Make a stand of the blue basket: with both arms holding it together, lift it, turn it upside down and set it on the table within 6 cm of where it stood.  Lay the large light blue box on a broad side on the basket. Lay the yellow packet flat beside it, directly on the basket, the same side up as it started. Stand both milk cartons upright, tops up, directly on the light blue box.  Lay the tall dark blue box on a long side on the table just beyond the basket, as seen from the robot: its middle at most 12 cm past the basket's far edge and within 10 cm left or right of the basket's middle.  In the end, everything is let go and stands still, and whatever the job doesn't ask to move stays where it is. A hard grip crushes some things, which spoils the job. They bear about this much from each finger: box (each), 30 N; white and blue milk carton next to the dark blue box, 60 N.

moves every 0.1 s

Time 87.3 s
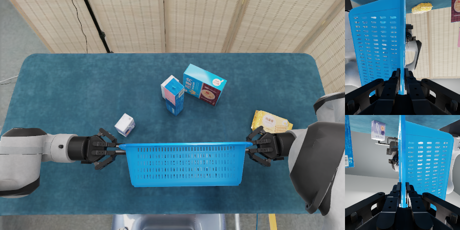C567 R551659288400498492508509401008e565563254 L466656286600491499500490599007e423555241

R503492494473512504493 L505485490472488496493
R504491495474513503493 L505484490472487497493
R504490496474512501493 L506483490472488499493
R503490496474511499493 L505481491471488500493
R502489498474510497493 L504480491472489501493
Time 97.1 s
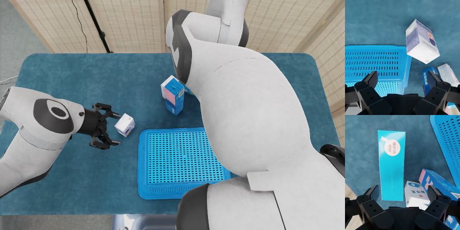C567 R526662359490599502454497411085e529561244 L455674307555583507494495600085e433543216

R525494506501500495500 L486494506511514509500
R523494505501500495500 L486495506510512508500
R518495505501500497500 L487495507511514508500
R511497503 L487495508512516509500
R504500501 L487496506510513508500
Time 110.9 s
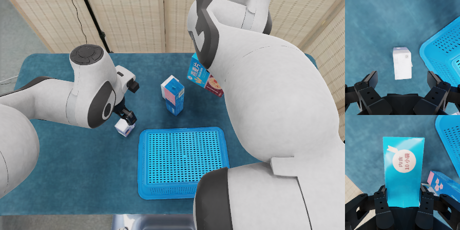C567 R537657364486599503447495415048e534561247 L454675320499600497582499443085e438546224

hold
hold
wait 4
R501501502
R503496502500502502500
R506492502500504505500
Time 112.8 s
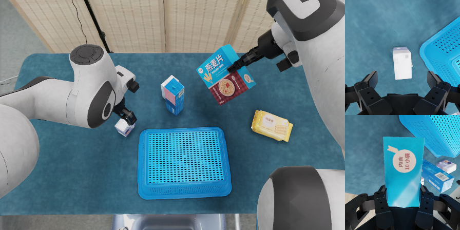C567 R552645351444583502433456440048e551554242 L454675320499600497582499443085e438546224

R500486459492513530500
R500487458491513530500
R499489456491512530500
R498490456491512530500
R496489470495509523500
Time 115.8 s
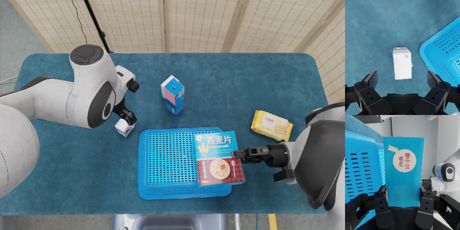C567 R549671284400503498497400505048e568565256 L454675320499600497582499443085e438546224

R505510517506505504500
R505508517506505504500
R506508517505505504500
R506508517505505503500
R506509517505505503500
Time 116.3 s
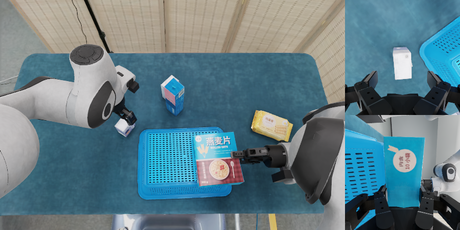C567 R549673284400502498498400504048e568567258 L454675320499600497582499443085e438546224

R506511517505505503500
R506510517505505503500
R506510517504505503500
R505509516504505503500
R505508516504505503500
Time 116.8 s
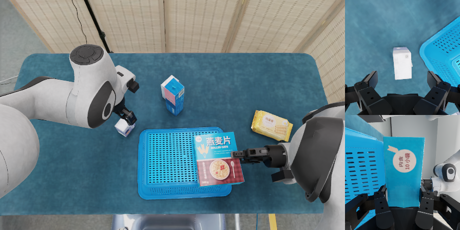C567 R549673284400502498498400504048e569567258 L454675320499600497582499443085e438546224

R505508516504505503500
R505508516504505502500
R505507514503504502500
R504505510502503502500
R504503507
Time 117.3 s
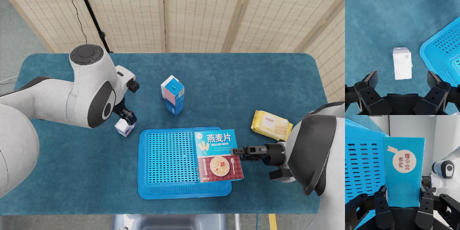C567 R549675287400499502501400501048e569570261 L454675320499600497582499443085e438546224

R503503504
R502502502
R501501501
hold
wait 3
R501501500500500498516 L499505499500497500500
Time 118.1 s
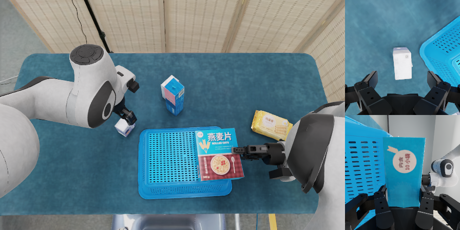C567 R550675288400498503502400501048e570571261 L454675320499600497582499443085e438546225

R501501500500500498516 L497511497500493500500
R502501499500500498515 L497522497500493500500
R501497497 L497532497500495500500
R507496496 L498542495
R514496496 L498548494
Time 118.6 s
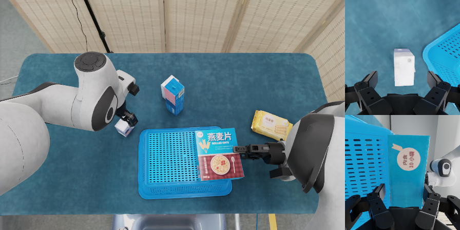C567 R551677289400500504500400500063e571571261 L453683320499600497584499446085e439548230

R529496495 L499541494
R541496494 L499531495
R544496491499497502500 L499519496
R532496488498496502500 L499508497
R517495487498495503500 L499501498
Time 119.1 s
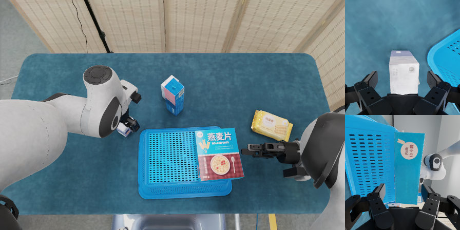C567 R564677291400503509497400498063e576573261 L453694319499600496585499447085e440552237

R503495486497494504500 L500498498
R496494486498493504500 L500497498
R494493486498493504500 L500497498
R495493486498493503500 L500497498
R495494489499494502500 L500497497501499500460
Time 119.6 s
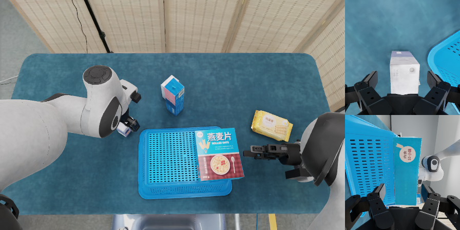C567 R564676289400500505500400500063e577574262 L453694319499600497585499447083e440552237

R497497493499496501500 L499498497501500500460
R499498496 L499498497500500500460
R500500498 L499498496500500500460
L499497497500500500460
R502500500 L499497497500500500460
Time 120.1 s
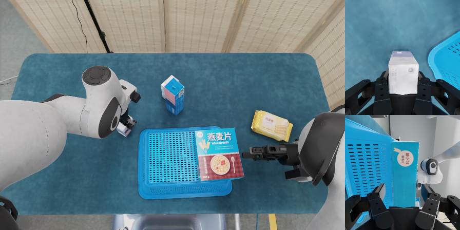C567 R563676288400499502501400500063e577574262 L453694319499600497585499448038e440552237

L501498497500500500462
L501498499500500500463
L501497500500500500463
L501498501
L501498502
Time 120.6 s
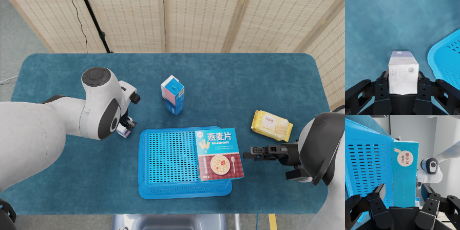C567 R564675287400500502500400500063e577574262 L453694318499600497585499448037e440551236

L501498501
L501499501
L501490501
L501481500
L502467500
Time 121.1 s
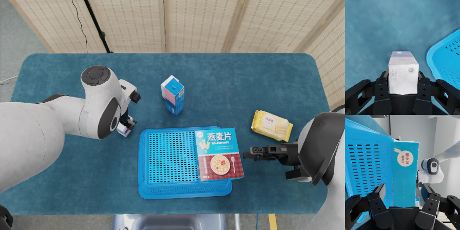C567 R564675287400500502500400500063e577574262 L453692319499600498585499448038e440550234

L503456500
L504448501
L503458501
L506459502499503501490
L509461501499506501490
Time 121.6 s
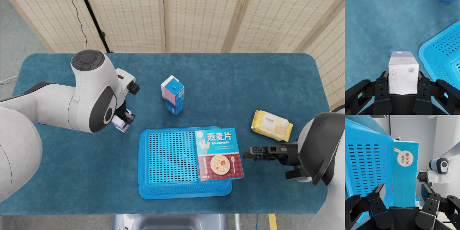C567 R564675287400500502500400500063e577574262 L455675318500600498585499447038e438546224

L512459502499509501490
L509467503499509501490
L512466502499511501490
L514465501499512501490
L518461501499514501490
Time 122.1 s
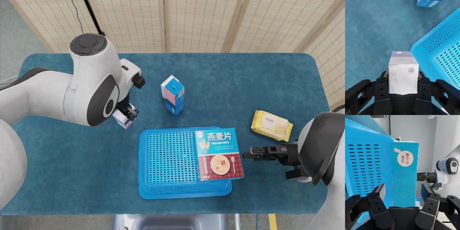C567 R564675287400500502500400500063e577574262 L461662318500600498580499440038e438543216

L515468502499511501490
L519469501499512501490
L523470499499513501490
L528469498499515501490
L523476499499513501490
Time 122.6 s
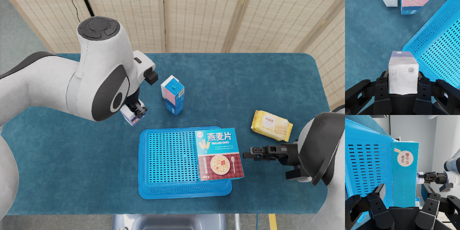C567 R564675287400500502500400500063e577574262 L470651316499600498571499430038e438542211

L526477498499513501490
L529480497499514501490
L534479496499515501490
L528483498499513501490
L531485497499513501490
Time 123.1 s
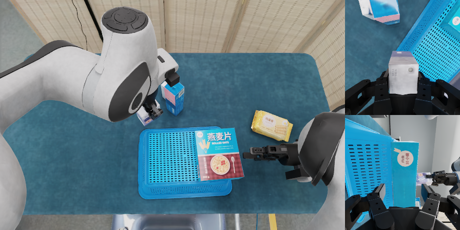C567 R564675287400500502500400500063e577574262 L483644313499600499560500420038e439542209

L533488496499514501490
L537488494499515501490
L530491496499512501490
L532494496499513501490
L534496497498514501490
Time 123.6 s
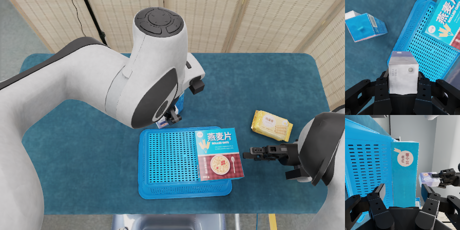C567 R564675287400500502500400500063e577574262 L496640309499600500549501413038e441542208

L539498496498516501490
L533500499498513501490
L536504499498514501490
L538507500498515501490
L543509499498516502490
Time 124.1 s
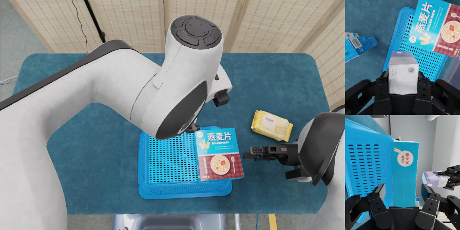C567 R564675287400500502500400500063e577574262 L508639304499600501536501407038e443542208

L535509502498513502490
L537511501498515502490
L538513501498518502490
L539514501499519502490
L539516499499519502490
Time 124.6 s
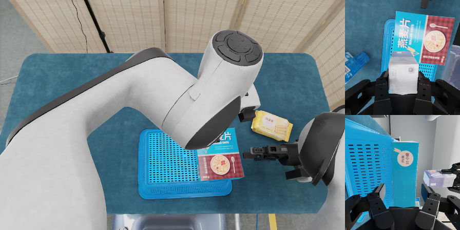C567 R564675287400500502500400500063e577574262 L523641298499600499517499401038e447543212

L536516499500517502490
L529515503500513503490
L518517509501509502490
L510519515502506502490
L504521519502505502490
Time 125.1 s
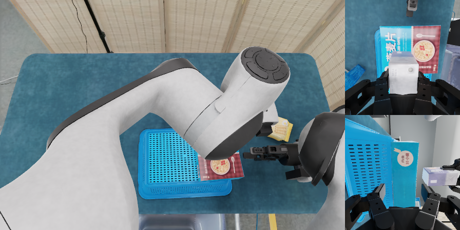C567 R564675288400500502500400500063e577574262 L532645293499600498507498400038e450545215

L502522519502504502490
L501519518502504502490
L500518517502504502490
L500517516502504502490
L499515516502503502490
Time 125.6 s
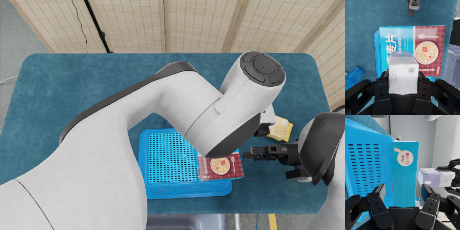C567 R564675288400500503500400500063e577574262 L532649294498600497506497400038e451545217

L499515515503503502490
L499516515503503502490
L499516515503503502490
L499516514502503502490
L499514514502503501490
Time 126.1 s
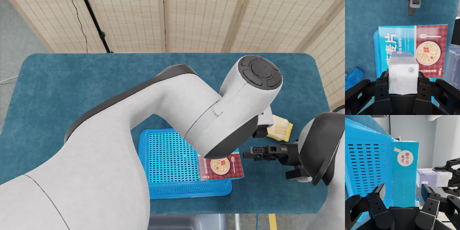C567 R564675288400500503500400500063e577574262 L532651294498600497506497400038e452546218

L500512514502503501490
L499510514502503501490
L499509514502503502490
L499509514502503502490
L499509514502503502490
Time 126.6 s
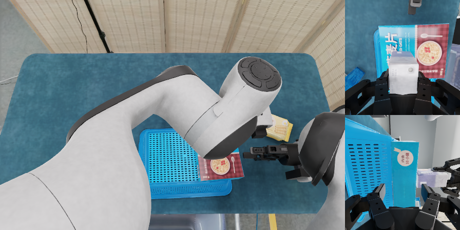C567 R564675288400500503500400500063e577574262 L532652295498600498505498400038e452546218

L500508513502502501490
L501506511
L501502508
L501499505
L501498503
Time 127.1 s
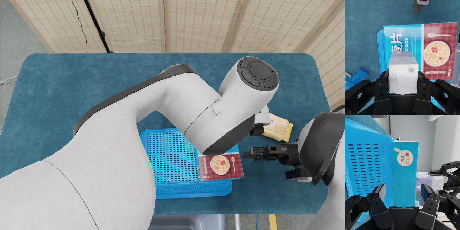C567 R564675288400500503500400500063e577574262 L532654298497600500504500400038e453547220

hold
hold
L500499497
L500499497
L500499497
L499499498
L499499498
L499499499
L498499499
L498499499
L498499499
L499499499
L499498499
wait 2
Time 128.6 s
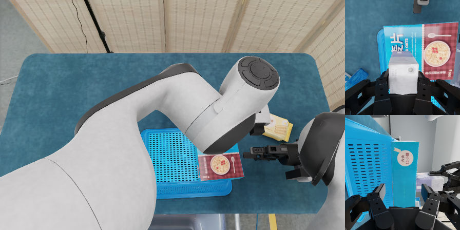C567 R564675288400500503500400500063e577574262 L532654298497600499504500400038e453547221

R504501499502498496500 L500498499500500500540
R508503498505497492500 L500498499500500500540
R515504499508493486522 L500494499500500500540
R520502499511490481522 L499491499500500500538
R524500499512486478521 L499479499500500500525
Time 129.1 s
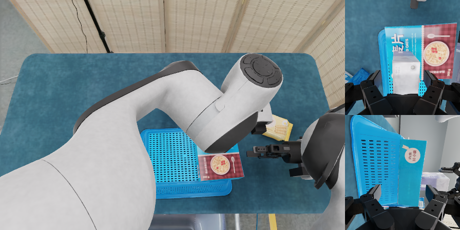C567 R567678289401511501489401493081e576572260 L532652298497600500503500400078e453547220

R526498500513484477507 L499467498500500500512
R519497498509487483500 L500472498
R517498499508487484500 L500467497
R517501498508486485500 L501465497
R517503497507486485500 L501469496
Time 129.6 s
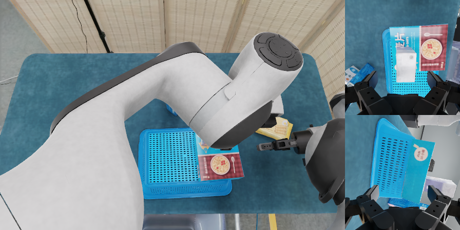C567 R574677293405532493470407479085e572565255 L532639299495600501504502400085e451545217

R519502500507485485500 L492474507
R520501503507485484500 L483482517498499498500
R520500503507485485500 L477489523497499498500
R520500505506485485500 L472493529497499498500
R520500505506485485500 L470493530497499498500
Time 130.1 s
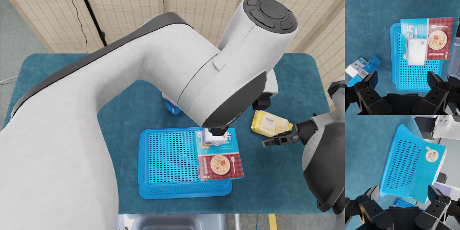C567 R579678297413548485459415466085e570563253 L524630306495600502506502400085e449545216

R521501506506484485500 L471493530497499498500
R516500502504487488500 L482496520497499498500
R516500503504487488500 L482497520497500497500
R518501504504486488500 L482497522497500497500
R520502506505485486500 L477497526497500497500
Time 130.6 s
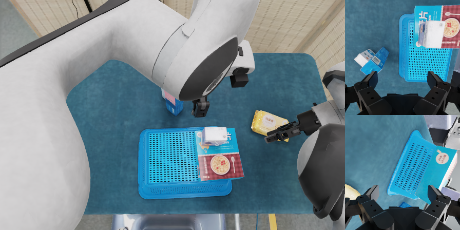C567 R583678302423560480452424456085e567562253 L513626316495600502508503400085e447545217

R517501503503487489500 L483499521497500497500
R517501504503486489500 L482500523497499497500
R518502505503485488500 L481501525496499497500
R521503508504484486500 L478501529496499497500
R517502505502487489500 L485503524496500497500
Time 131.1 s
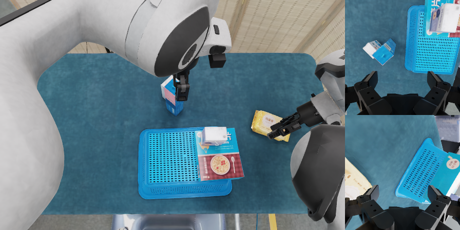C567 R587679307434571475449433445085e565561253 L502622324495600502510503401085e445545219

R517503506502486489500 L484504526497500497500
R518505507502485488500 L483504528497500497500
R521507510502483486500 L478503531497499497500
R517506507501486489500 L484505525497500497500
R517508508500485489500 L482505527497499497500
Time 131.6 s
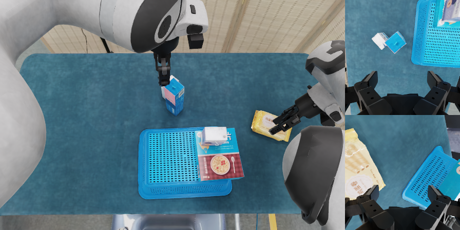C567 R590680312445579472449442436085e562562253 L492620333495600502513503401085e444546223

R519511509500484488500 L480505528497499497500
R522515511500482486500 L476504531497499497500
R518514508500485488500 L483505525497500497500
R517515509499485488500 L481505526497499497500
R517516509499484488500 L481505525497499497500
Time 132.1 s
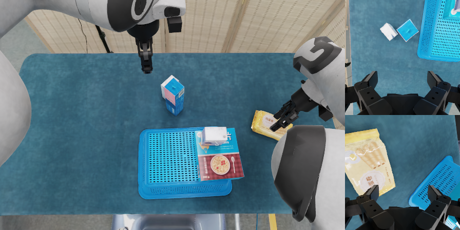C567 R594682317458585469451450428085e560563255 L481618341495600501515502401085e443547227

R518515509499484488500 L481505524498499497500
R517514509498485489500 L482506524498499496500
R515511506498488491500 L490507518498500496500
R515511505498488492500 L493507512497500496500
R516511504498489492500 L495507507497499497500
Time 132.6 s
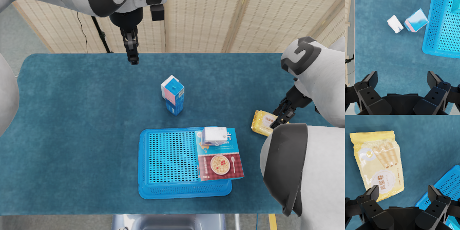C567 R596685320469589467455456423085e557565257 L473617346495600501518502402085e442548230

R515511504497489492500 L496506505498499497500
R514511504497489492500 L496506505498499497500
R513510504497489492500 L496506504498498496500
R513510504497490492500 L495506503498498496500
R513509503497490493500 L495505502498498496500
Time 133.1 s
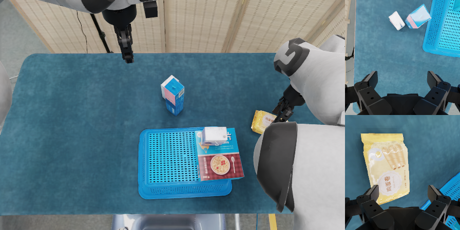C567 R597688322475591466457458420085e556567259 L469616347495600500520501402085e441548230

R513509503498490493500 L496505502499499497500
R513507501498491494500 L499505501499499497500
R512506500497493494500 L502505500499500497500
R511504499497494495500 L504505500499500497500
R511503499497494496500 L504505500499500497500
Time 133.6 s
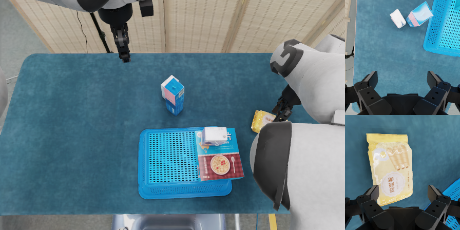C567 R598689323478591466459459418085e555568259 L467616347495600500522501402085e441548230

R511503499497494496500 L504505500499500497500
R511503498497494496500 L504505500499500497500
R509503499497495496500 L504505500499500497500
R506503499498497498500 L503505500
R503502500 L502505500
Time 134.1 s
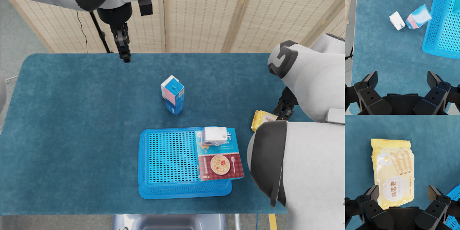C567 R600690323483591463461459417085e555569261 L468616347498600499523500403085e441548230

L502505501
R501498499 L502504501
R500497498 L502503501
R499496498 L501502502
R498497498 L500501502
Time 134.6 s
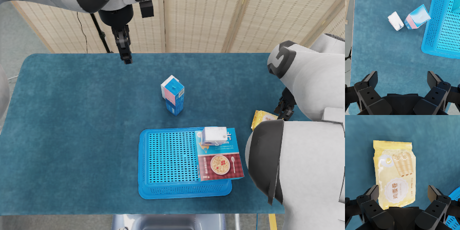C567 R601690323484591462462459417085e554570261 L468618347498600499522499402085e441549231

R498498498 L500500502
R498498499 L500500502
R498498499
R498498500
R498498500
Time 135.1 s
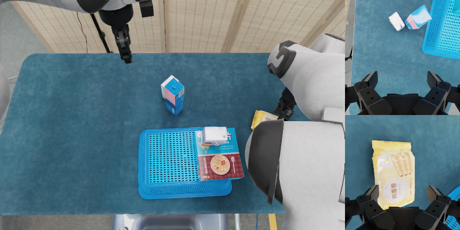C567 R601690323484591462462458417085e554570261 L468618347498600499522500402085e441549231

R498498500
R504498502
R509499504500499500500
R509510504
R508522503
R507532501
R505540501
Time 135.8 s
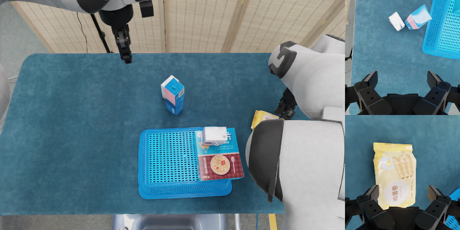C567 R602692323484591461463458417085e555571262 L468618347498600499522500402085e441549231

R501537497
R497530493
R495521492
R494515490503501501500
R494515492510501498500
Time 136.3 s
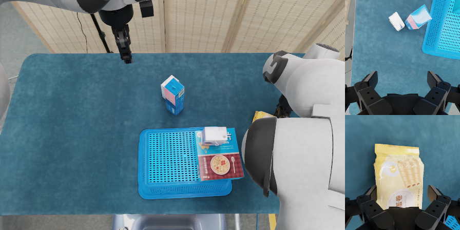C567 R603699320486591460463458417085e554573264 L468618347498600499522500402085e441549231

R494516494518501495500
R491516495524501493500
R488513493527502492500
R489512492528502492500
R490514492528502491500
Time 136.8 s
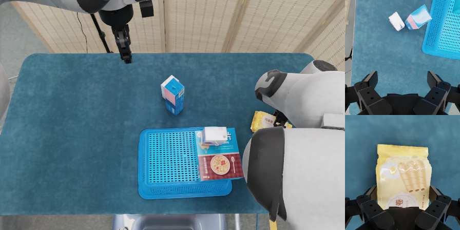C567 R603703321496598483462482409085e552566258 L468618347498600499522500402085e441549231

R492514492523502492500
R493511491518502494500
R495503492508502499500
R496496495500503503500
R498494497498503504500
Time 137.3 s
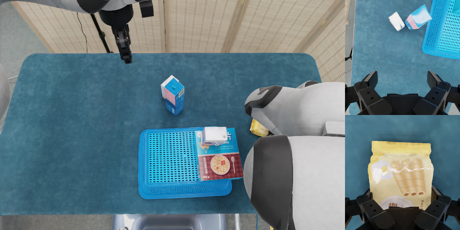C567 R601707319502600500461501408085e551563254 L468618347498600499522500402085e441549231

R499494498498503503500
R501495500499502501460
R501497499500502500460
R501498499500502500460
R501500498500502500460
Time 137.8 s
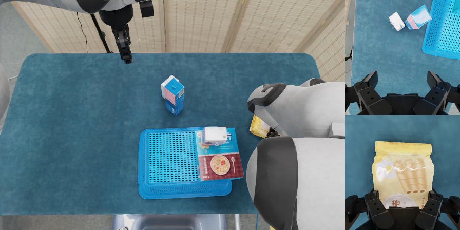C567 R601705320500600500461500408068e551562253 L468618347498600499522500402085e441549231

R501501497499502500460
R501501497499502500460
R501501497499502500460
R501501498
R501501498
